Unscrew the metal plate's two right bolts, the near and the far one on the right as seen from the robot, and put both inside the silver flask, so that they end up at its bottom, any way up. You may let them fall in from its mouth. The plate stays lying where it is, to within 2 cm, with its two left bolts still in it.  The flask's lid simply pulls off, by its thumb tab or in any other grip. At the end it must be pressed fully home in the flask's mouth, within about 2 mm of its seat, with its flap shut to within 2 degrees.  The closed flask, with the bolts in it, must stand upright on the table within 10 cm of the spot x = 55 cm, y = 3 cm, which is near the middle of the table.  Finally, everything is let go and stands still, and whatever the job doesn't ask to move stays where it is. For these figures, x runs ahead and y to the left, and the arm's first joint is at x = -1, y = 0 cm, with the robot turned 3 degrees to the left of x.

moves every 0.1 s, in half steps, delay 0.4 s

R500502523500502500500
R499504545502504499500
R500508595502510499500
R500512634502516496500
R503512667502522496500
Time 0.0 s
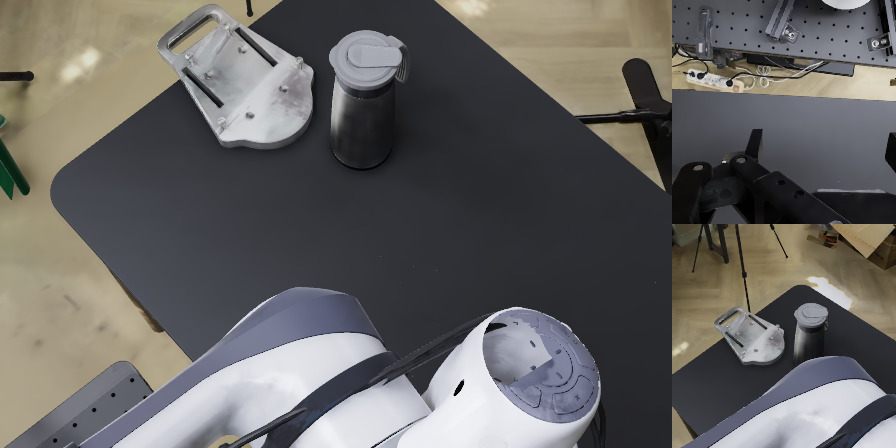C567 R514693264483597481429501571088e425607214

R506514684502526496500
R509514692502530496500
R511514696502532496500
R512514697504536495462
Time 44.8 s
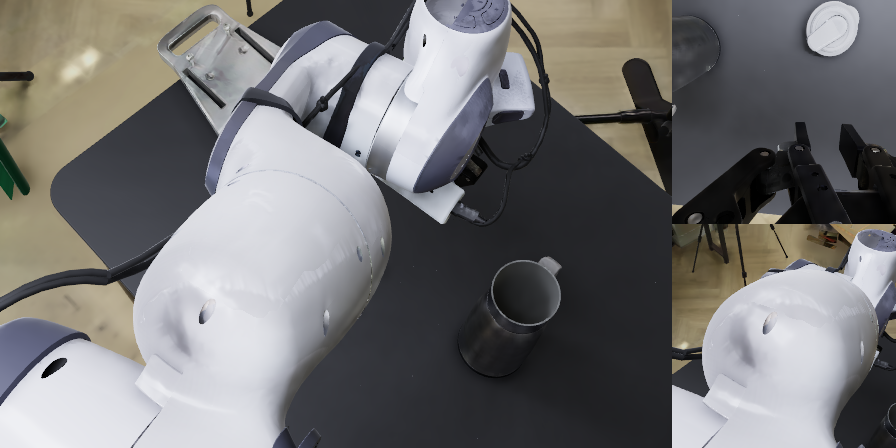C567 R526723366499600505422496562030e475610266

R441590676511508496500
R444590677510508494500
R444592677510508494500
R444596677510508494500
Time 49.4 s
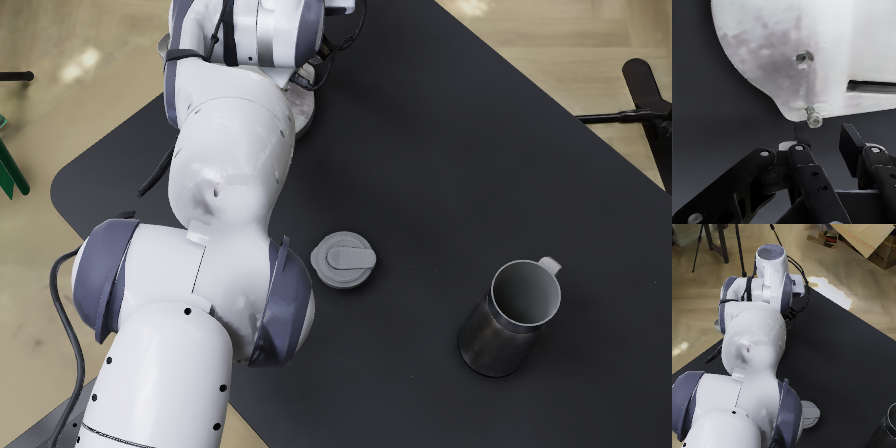C567 R490774441503598519426490566030e470682314

R506518510
R506510510
R506508510
R506506510
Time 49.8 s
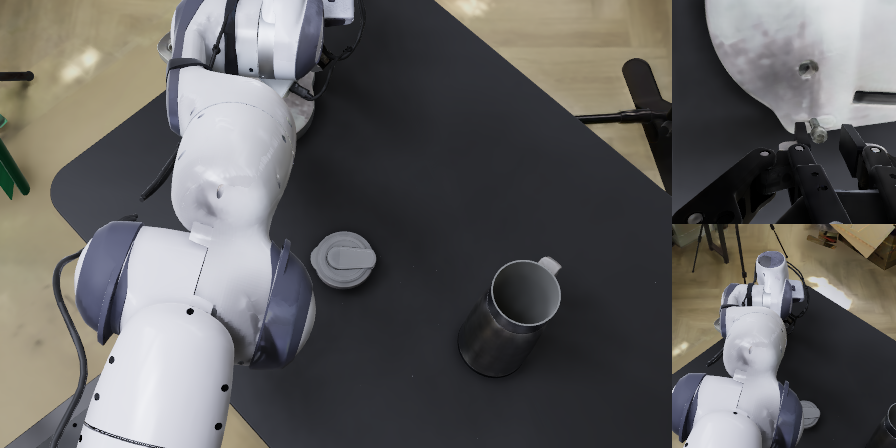C567 R489779441503598520425489566030e470684314

R506506510
R505506509
R504506507
R502504508
R501500506
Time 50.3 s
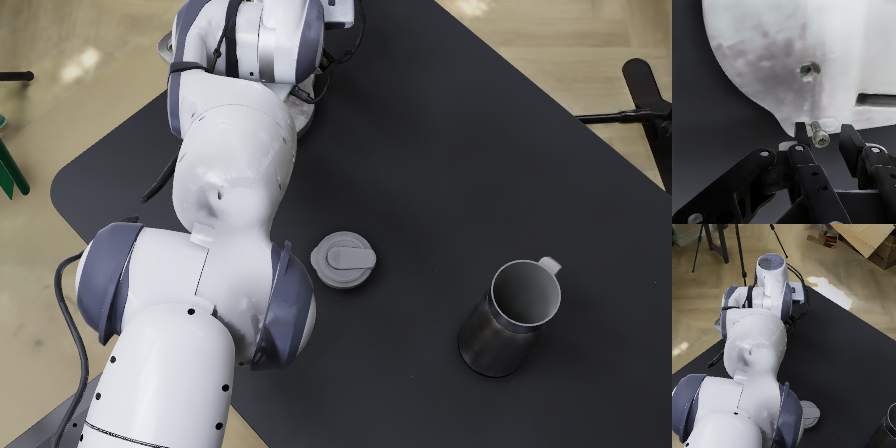C567 R489780441503598520426489566030e470684314

R500498504
hold
R496498500
hold
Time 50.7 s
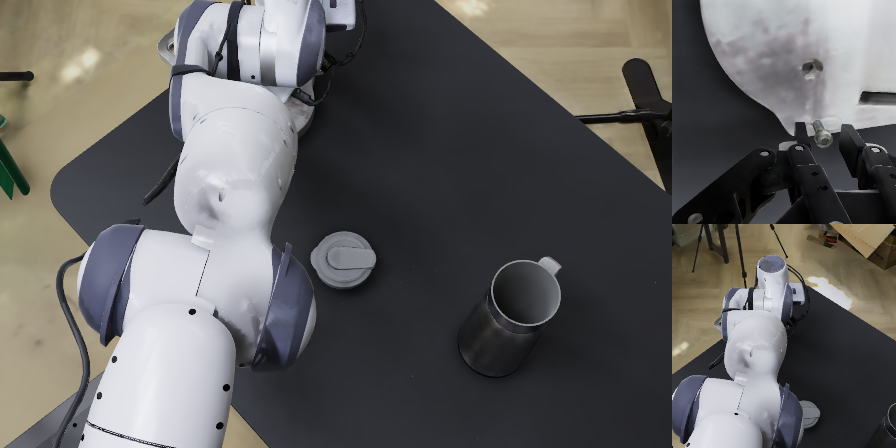C567 R490781442503598522426488566030e470685314

hold
hold
hold
R502500496
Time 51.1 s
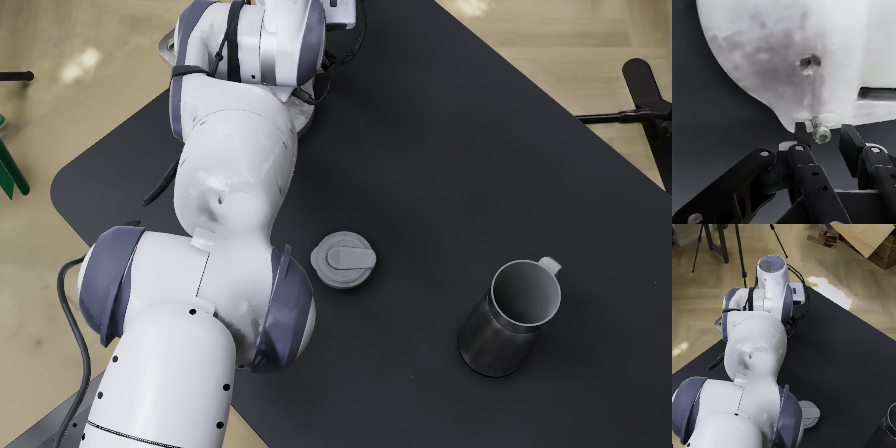C567 R490780443504597522426488566030e470686314

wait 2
R501500497500498500470
R501500497500498500470
R501500497500500500474
R501500497500500500483
R499500498498500501488
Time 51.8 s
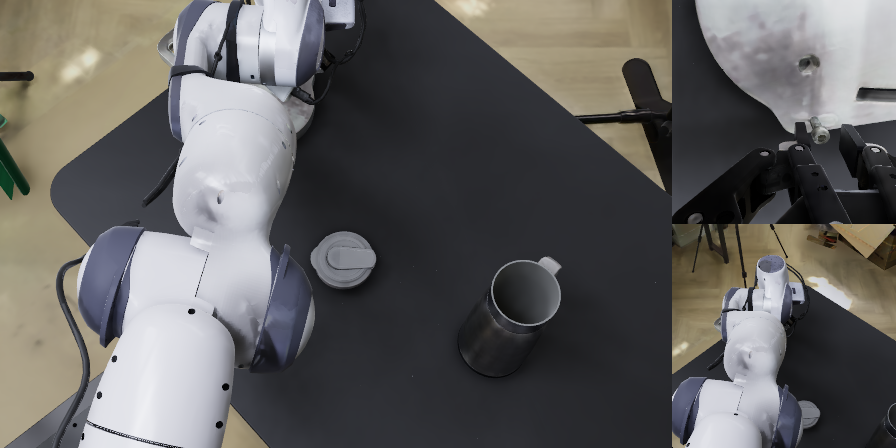C567 R490780443504597522426488566028e469686314

R499500498498500501488
R499500498498482497488
R499500498498462492490
R499500498496438486490
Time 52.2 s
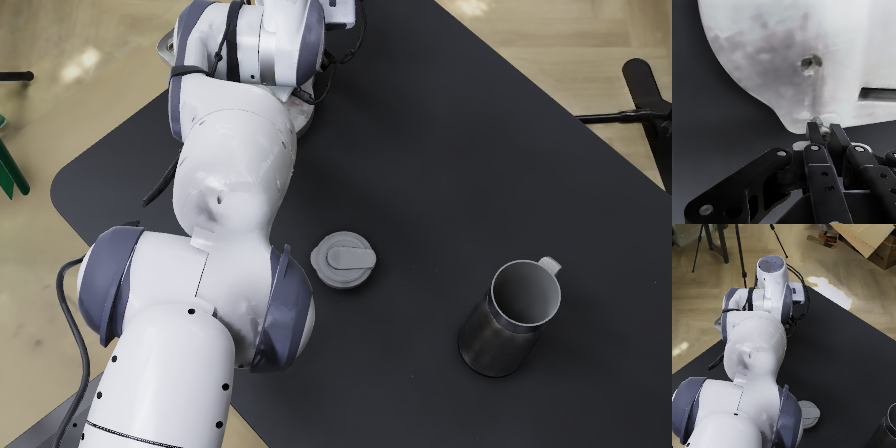C567 R490780443504597522425488565013e469686314

R501500497496420481490
R501500497495404480490
R502500496494394478490
R503500498495386475490
R505500497494384474490
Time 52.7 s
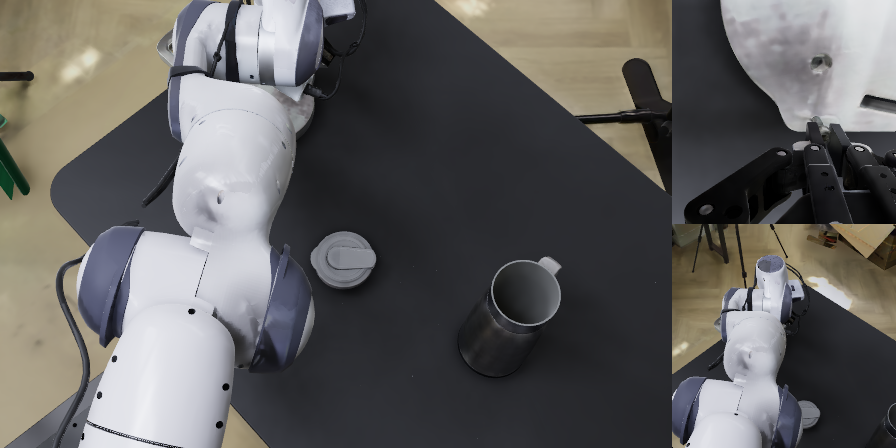C567 R490780443504597522413493549013e469686314

R505498497495388475490
R506498499495394475490
R506498499495408480490
R509500499496420481490
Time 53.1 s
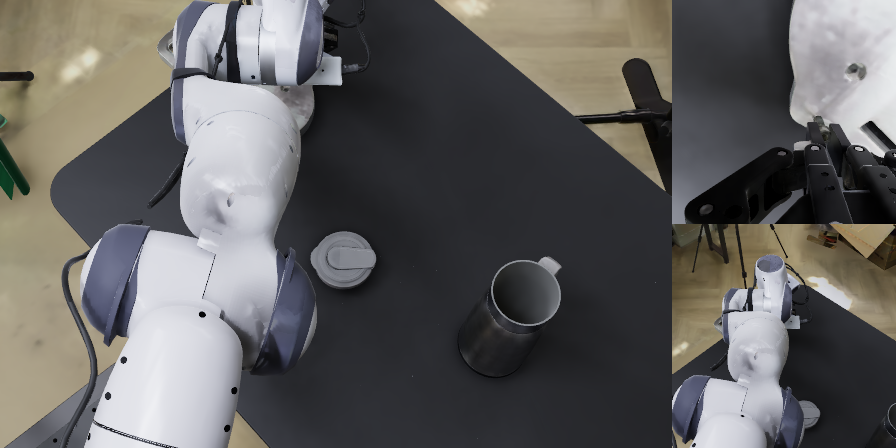C567 R489780443504597522400505497012e470686313

R509498499497448488490
R509494499499472494490
R507482500499488498490
R507470500
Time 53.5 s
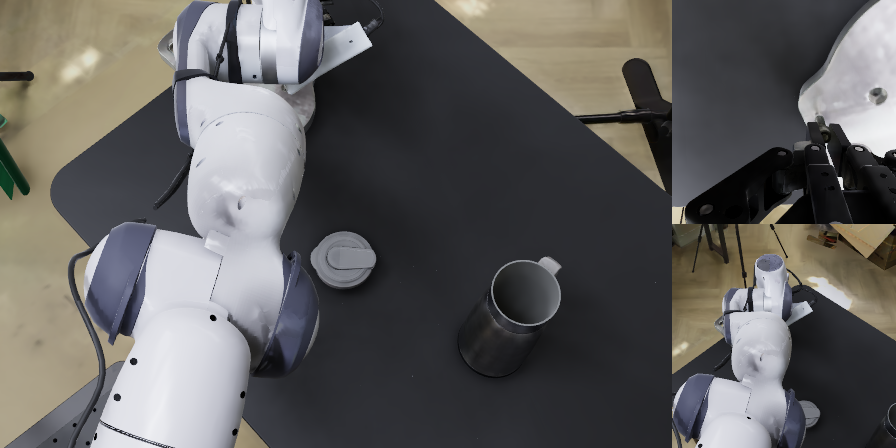C567 R488780442504597522417516447012e471686313

R507462500
R505452501
R505452501
R504454502
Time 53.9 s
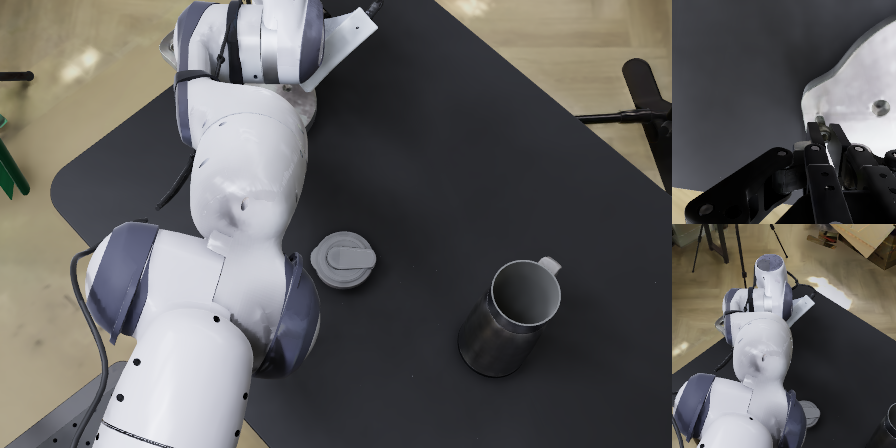C567 R489780442504597522427518434012e471686313

R503460501
R502466499
R500478496
R498488492
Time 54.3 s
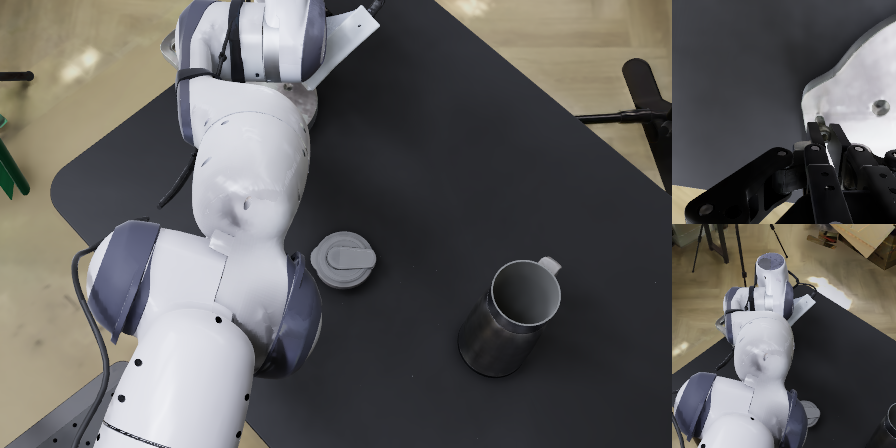C567 R489779442504597522427518434012e472685313

R498492492
R497494495
R498496497
hold
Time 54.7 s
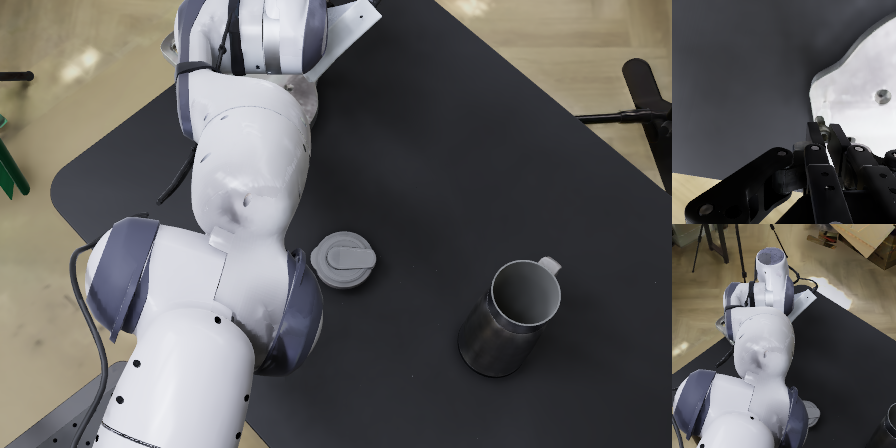C567 R490775443505597523427519434012e472683313

hold
hold
hold
hold
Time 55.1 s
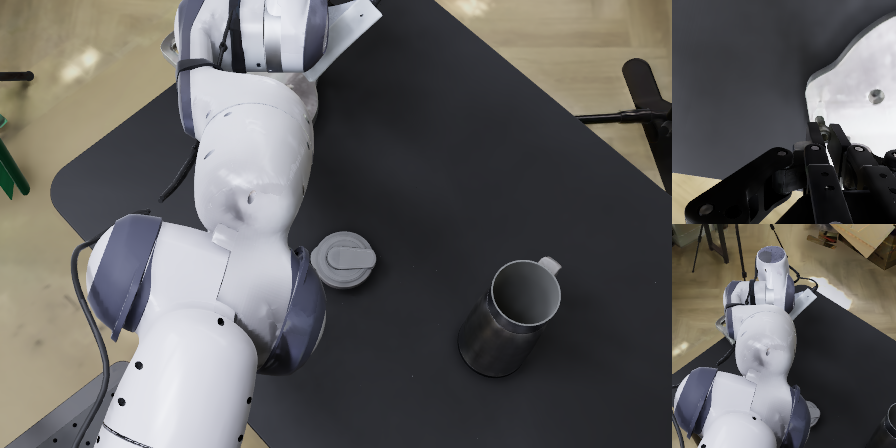C567 R490774442504598522428518433012e473682313

R503478501
R503456498500504500490
R521420469500520500490
R536392439497536502490
R557384399494556501490
R574384366494572501490
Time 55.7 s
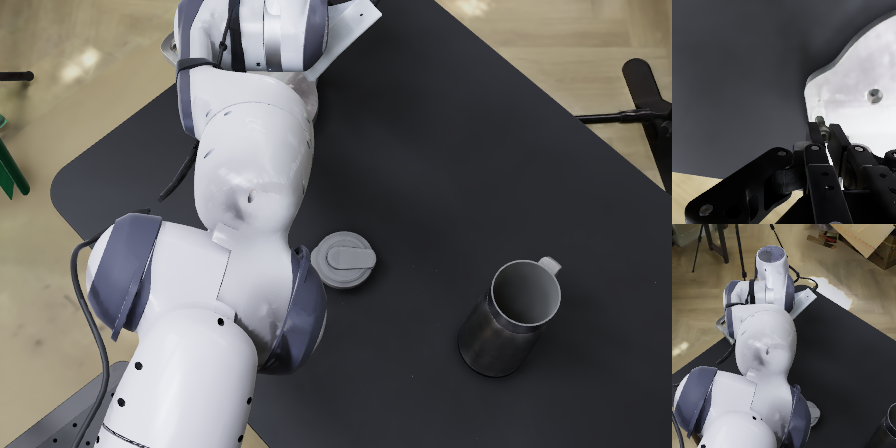C567 R490773442504598522428518433012e473679313

R582400340492586502490
R582420320490594506490
R575438312491602508490
R573436320493608509490
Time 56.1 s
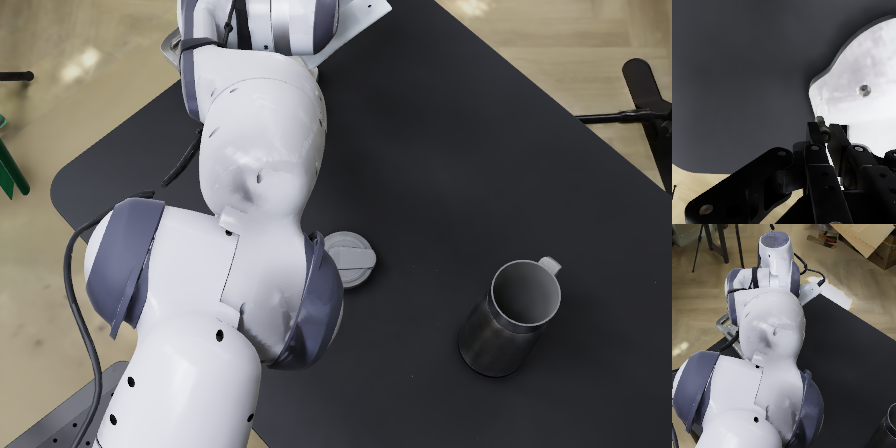C567 R495759437506598520417516446012e477664309

R572428335498612508490
R568420344499614510490
R567418349501614509490
R565416355502614511490
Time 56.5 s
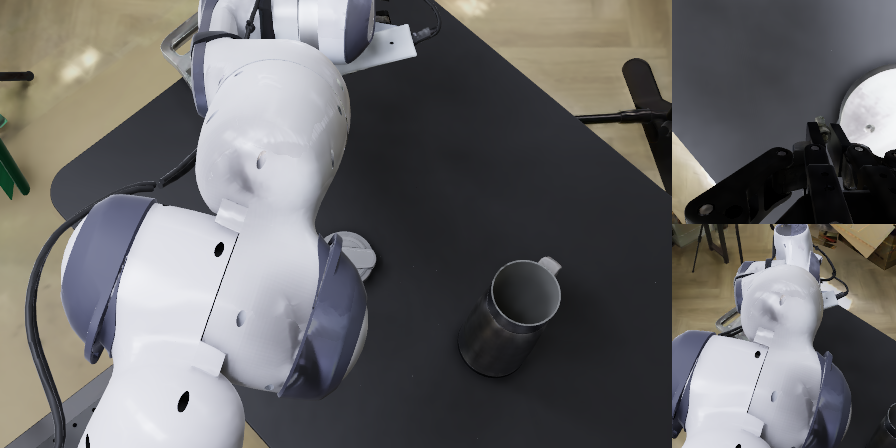C567 R509746415512599510402513487012e480640298

R567418358503614510490
R567418361504612511490
R570422359506610510490
R573426360508608509490
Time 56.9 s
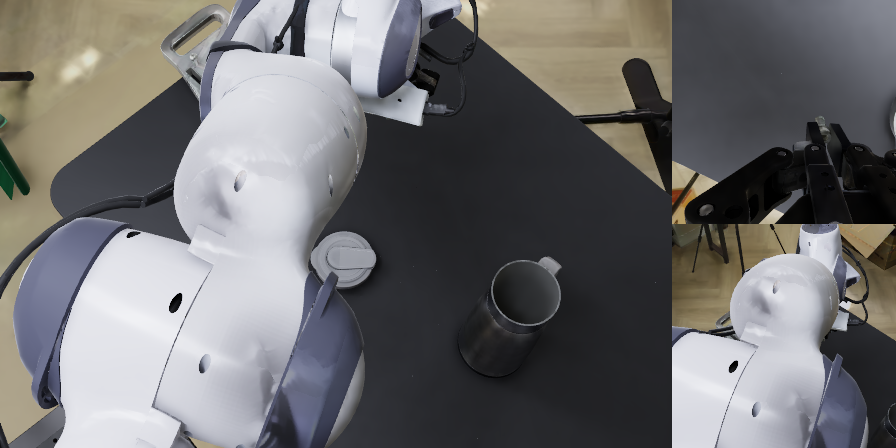C567 R522736392511599501409510540012e479625286

R576440358510602508490
R576452358511596507490
R576474358511586507490
R577492359510576506490
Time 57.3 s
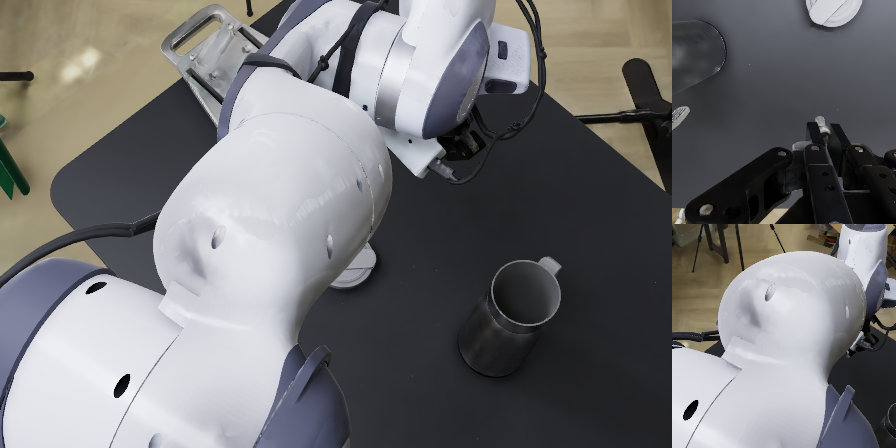C567 R535725369506600496444507582012e476615274

R568516383511552503490
R563532410509534499490
R541542455511518498490
R527544491510510497490
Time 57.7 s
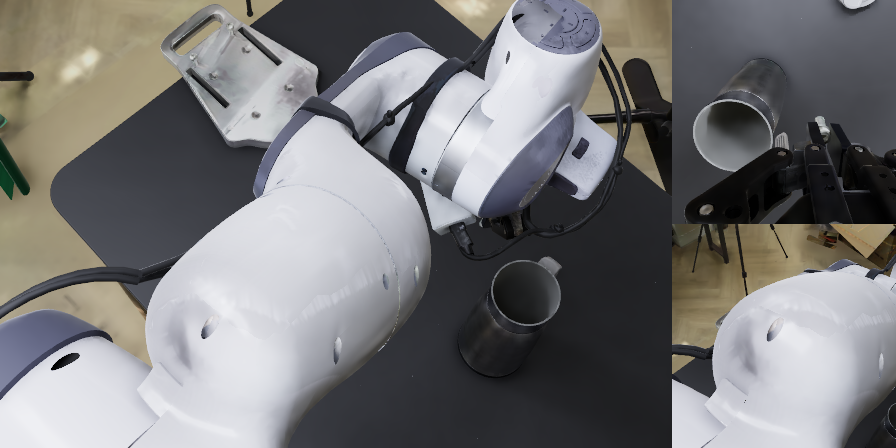C567 R548719344501600496486505599012e475608263

R516526516510504497490
R516512528510502497490
R521502532510502497490
R522498533510502497490
